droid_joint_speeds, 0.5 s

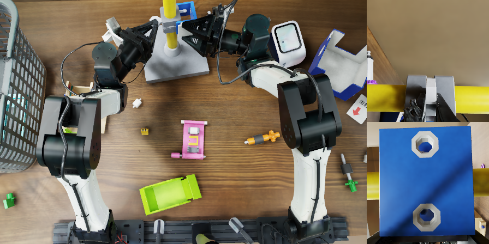R joints 14 134 84 50 -60 91, 517 24 177, 30 96 -1, -3 0 -100, 52. L joints -6 121 59 60 30 -91, 537 113 180, 82 -58 0, 1 0 100, 8. Camera 44 41 903, 29 0 -96, -2 -100 0

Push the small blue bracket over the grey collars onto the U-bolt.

[0.00, 0.00, 0.00, 0.00, 0.00, 0.00, 0.89, 0.00, 0.00, 0.00, 0.00, 0.00, 0.00, 1.00]
